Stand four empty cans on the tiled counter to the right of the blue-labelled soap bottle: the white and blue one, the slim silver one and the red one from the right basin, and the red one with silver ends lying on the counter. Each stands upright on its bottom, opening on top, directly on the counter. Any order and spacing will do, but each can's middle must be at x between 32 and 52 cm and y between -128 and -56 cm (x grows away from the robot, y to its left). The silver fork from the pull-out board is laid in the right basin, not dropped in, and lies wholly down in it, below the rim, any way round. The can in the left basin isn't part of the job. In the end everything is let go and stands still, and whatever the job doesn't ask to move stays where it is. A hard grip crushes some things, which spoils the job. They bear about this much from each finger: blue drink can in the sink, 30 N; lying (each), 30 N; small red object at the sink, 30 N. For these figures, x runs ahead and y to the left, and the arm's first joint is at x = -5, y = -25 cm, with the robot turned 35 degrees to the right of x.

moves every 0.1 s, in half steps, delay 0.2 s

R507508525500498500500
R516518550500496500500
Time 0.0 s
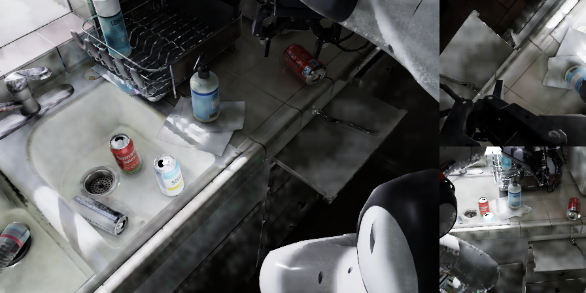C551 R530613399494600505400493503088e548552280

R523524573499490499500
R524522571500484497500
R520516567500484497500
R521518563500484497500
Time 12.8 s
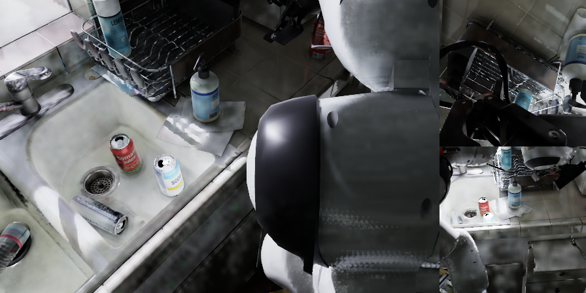C551 R521616432450576542476535409088e531551289

R430496473498488476500
R457492482498494485500
R467502486499494486500
R458512483498488482500
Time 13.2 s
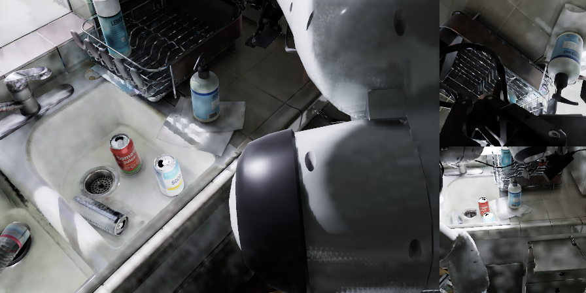C551 R510616428458582538487535407088e528552285

R431508475498486476500
R458500483499494486500
R468506487499496486500
R457516485498490482500
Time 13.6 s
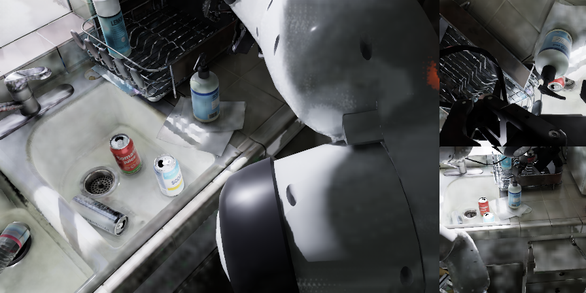C551 R500617424465588533498535406088e525553283

R430518476498488476500
R460506488499494486500
R473512488499494486500
R461522483498490482500
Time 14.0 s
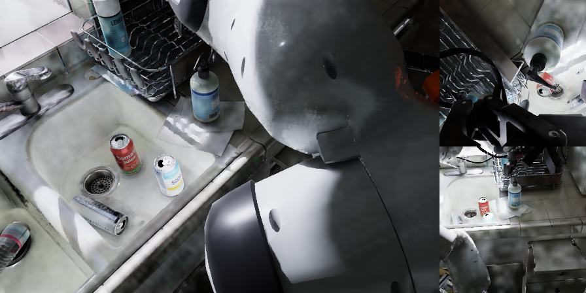C551 R490621420475592530509533406088e523554282

R434530474498488476500
R460514488501494484500
R471520490501494487500
R467530486499490483500
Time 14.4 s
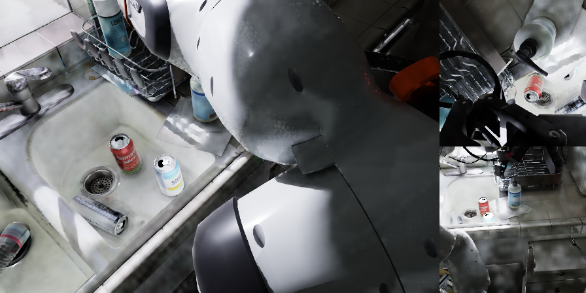C551 R481626416485595528520530407088e521555282

R444542475499486475500
R464520489501494484500
R474524493499494486500
R471536487499490483500
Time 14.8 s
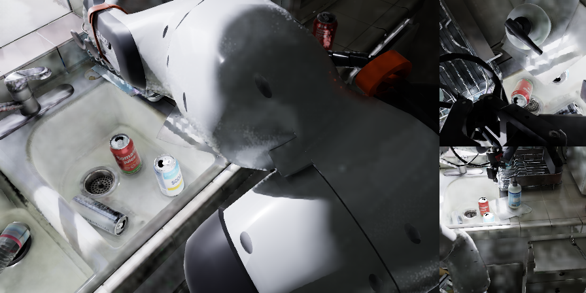C551 R473632411496596526530526408088e519555283

R451550474500488476500
R471526487502494486500
R478528491499494486500
R477540487498490482500
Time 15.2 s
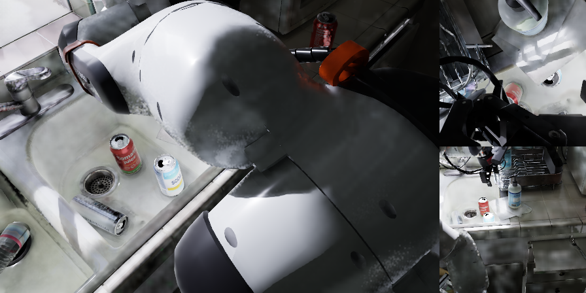C551 R466640407507596526540521411088e517555286

R461558475500488476500
R477530487502494486500
R483532489501494487500
R481542485499490483500
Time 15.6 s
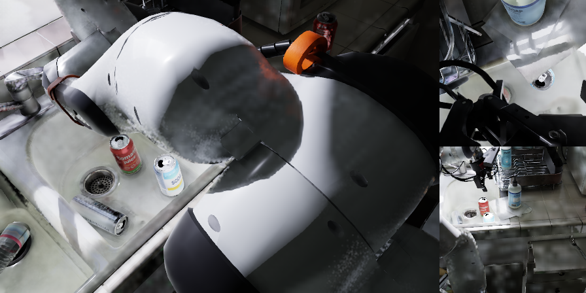C551 R461649403517595526548515414088e514556289

R469562472500488476500
R480534487502494486500
R484532491501496487500
R484542485499492486500
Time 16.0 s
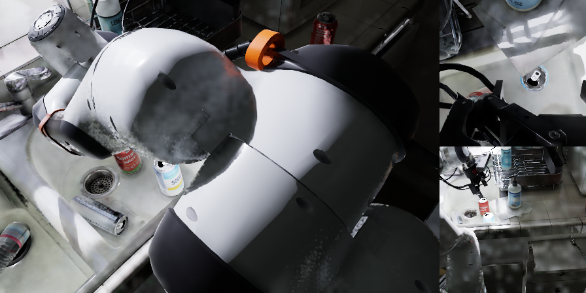C551 R457659398527592528555508417088e509557292

R476560473501490482500
R481542482504494487500
R485532489503498494500
R488528489
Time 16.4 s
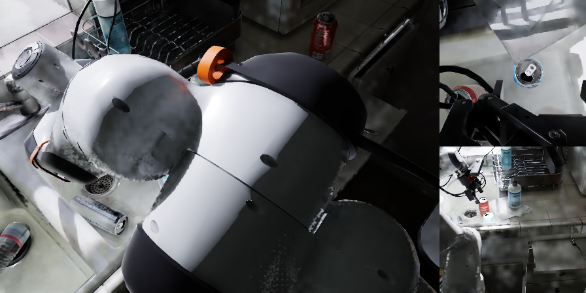C551 R454668394536589529560502420088e503560292

R491530489500498497500
R490524491
R490518493
R491512498
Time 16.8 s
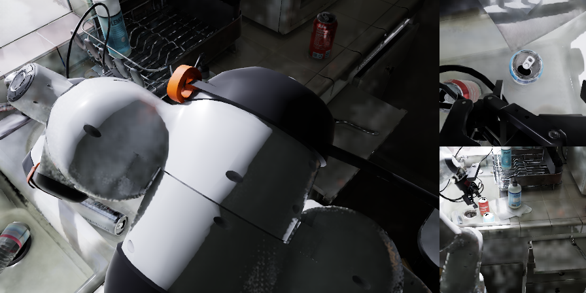C551 R453674391537588529561500421088e499563291

R494512497
R493512496501500499500
R493512496
R493512496
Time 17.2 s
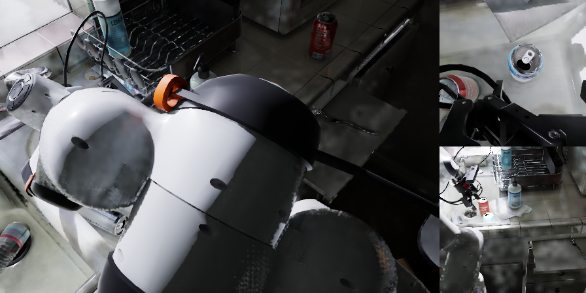C551 R452677390538588529561500421088e497564291

R494508497
R496502502
hold
hold
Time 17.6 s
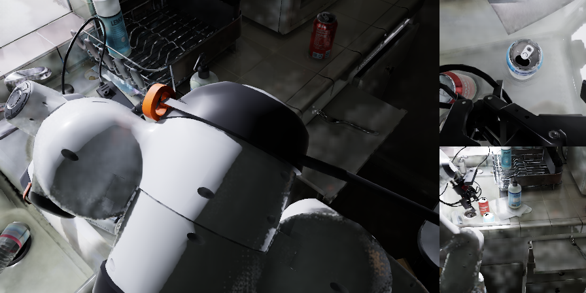C551 R451679389538588529561500421088e496565290

hold
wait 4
R513514515
R530530530500498500500
R539548541
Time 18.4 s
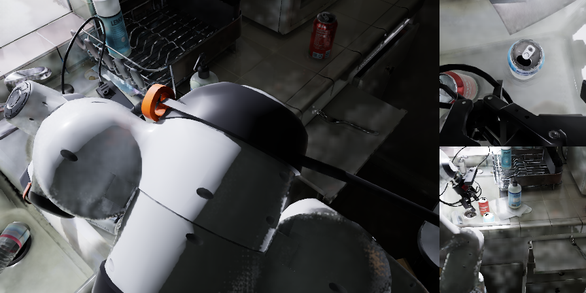C551 R451679390538588530561500421088e495566291

R534552537
R522540523
R516544518
R513552512
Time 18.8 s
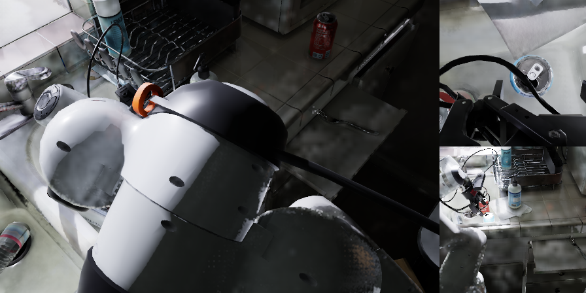C551 R459690398538588530561500421088e490569295

R515560514
R513556512
R503538506
R503526503
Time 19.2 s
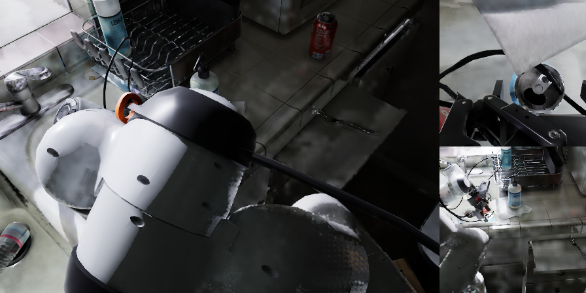C551 R462700400538587530561500421088e485573297

R500512503500500500475
R500506500499500499475
R499502501500500500479
R500502500500500500489
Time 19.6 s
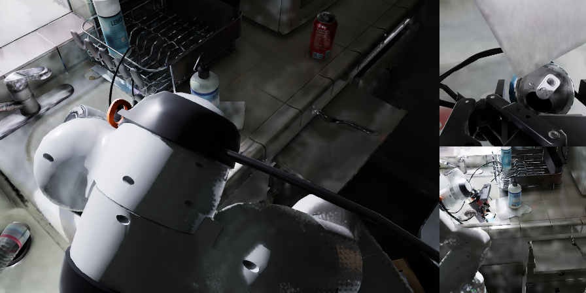C551 R462703401538587530561500421069e483575298

R500486500
R500472500
R492458485
R485454470
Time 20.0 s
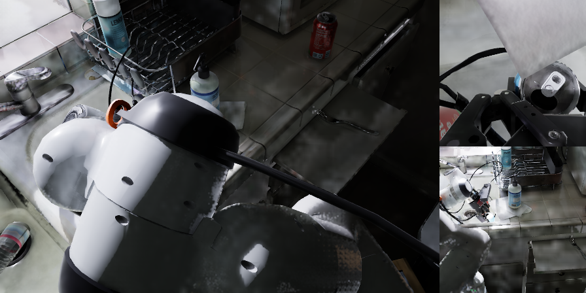C551 R462701402538587530561501421063e484574297

R477442451
R475428444
R479416440
R486414441
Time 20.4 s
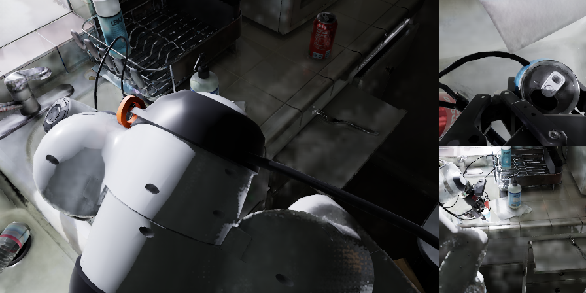C551 R457690393538587530562501421063e491569292

R496412445497506500500
R502408445497512500500
R514404453496516499500
R521404457497518500500
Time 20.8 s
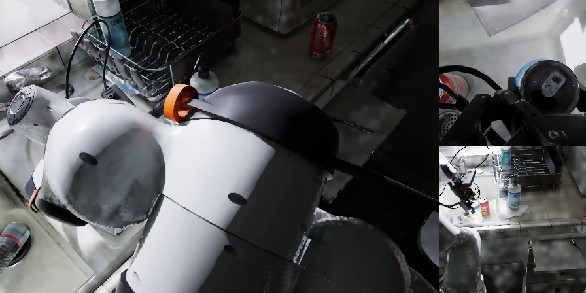C551 R455672382538588527558500419063e503561286

R533414467496520502500
R540422477496518502500
R528458490497510500500
R508486494
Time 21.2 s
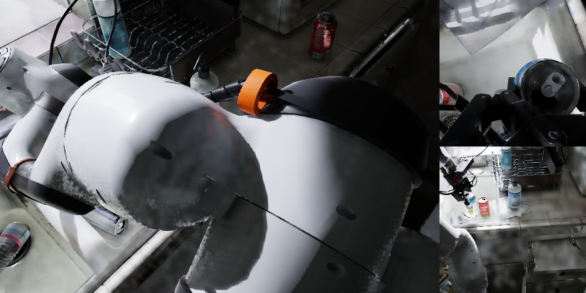C551 R460654376541589520546498411063e513557282

R501506496
hold
hold
hold
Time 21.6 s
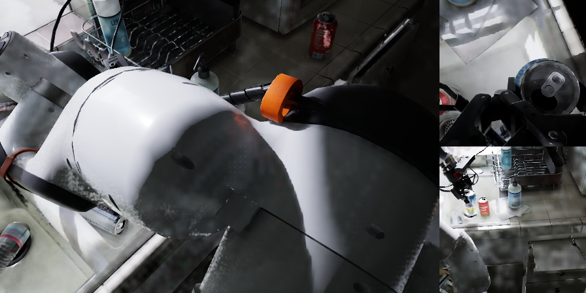C551 R461652375541589519546498411063e515557281

hold
R518478501497506500500
R537456501497512500500
R563434509496518502500
R574432514497520500500
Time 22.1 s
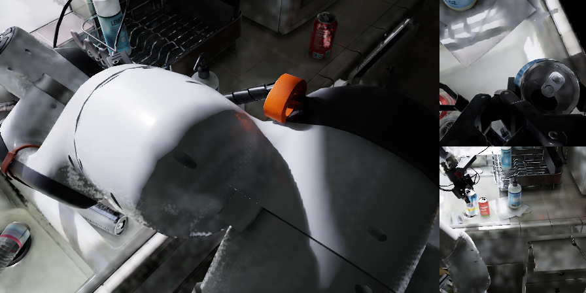C551 R466647376542589516540497408063e516557279

R573448524496518499500
R561466529497514500500
R555474532499514499500
R536482517499508499500
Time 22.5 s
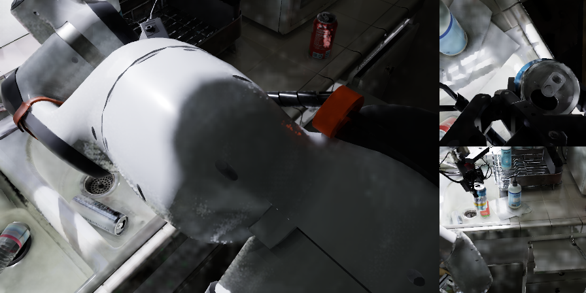C551 R479637380543590509529496404063e518557277

R535486521499508499500
R542486531500512500500
R561480546499516499500
R537488528497508500500
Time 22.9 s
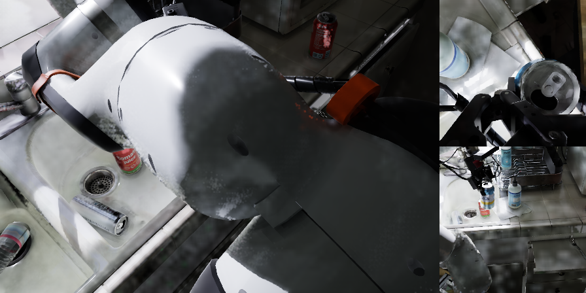C551 R488634386544590506521496402063e519556280

R529492527499508499500
R540492534500512497500
R556492551499514499500
R533496535497508500500
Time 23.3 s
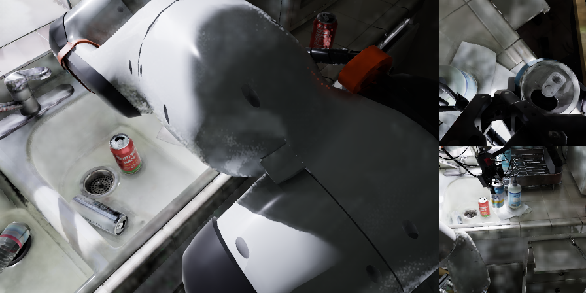C551 R496632393545590502513495401063e519554285

R527496533501508499500
R533496538503512497500
R549500556499514499500
R530504541497508500500
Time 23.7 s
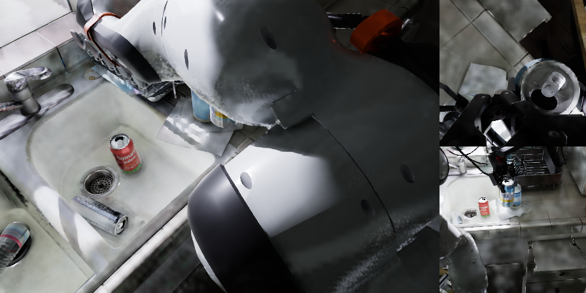C551 R504631401545589498506495400063e521553293

R523502537500508497500
R527500541503512497500
R542506560500514500500
R530506544499508501500
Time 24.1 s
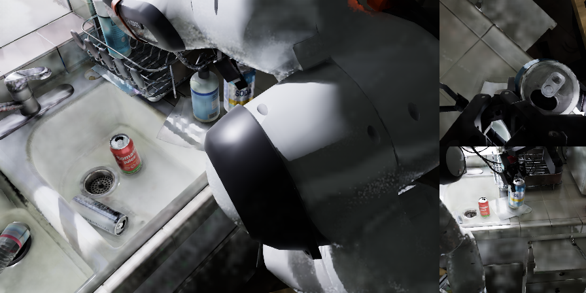C551 R511631410545589495498495400063e524551303

R519504539500508497500
R519502542503512494500
R534512564500514497500
R529512548499508501500
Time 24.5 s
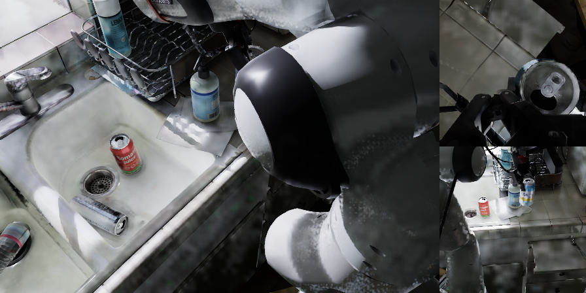C551 R516633419545589492491496401063e531551316

R514506540501508499500
R515502543504510496500
R525518564500514497500
R523518549499510501500
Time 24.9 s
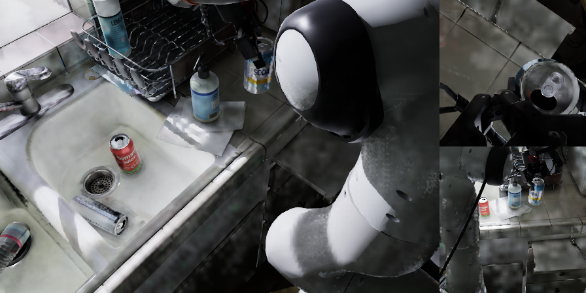C551 R521635429544589490484497401063e540554329

R512510543501508499500
R508504548504510496500
R516520566500514497500
R516522550499510499500
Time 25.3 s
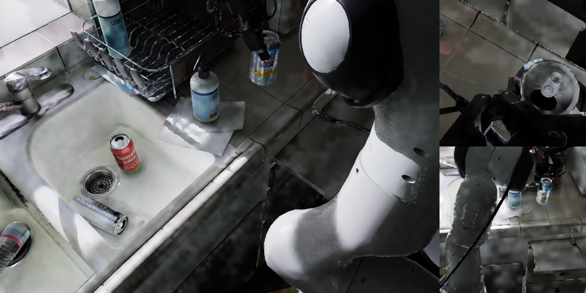C551 R525638440543589488477498403063e546559342

R508512545501508499500
R499506548504510496500
R506524568501512499500
R509526549500508500500
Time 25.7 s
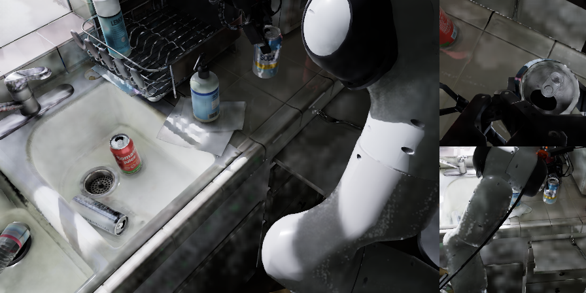C551 R527641451543589485470499405063e548567354

R502516542501506499500
R495510547503506497500
R494526560501506499500
R500524541
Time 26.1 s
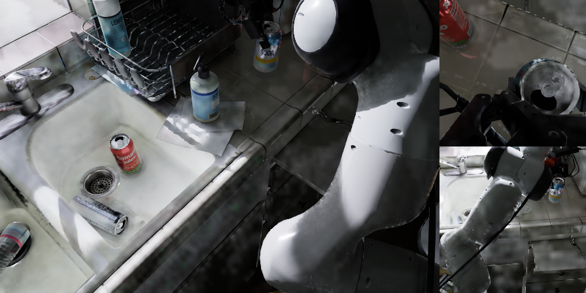C551 R528646461542590484465500406063e546576363

R498510528
R494504524
R493518529500502497500
R497518521
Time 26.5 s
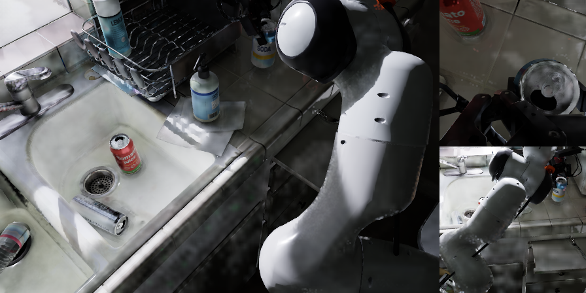C551 R527650469541590484464500407063e542584370

R500508508
R500508500
R501518499
R500520500
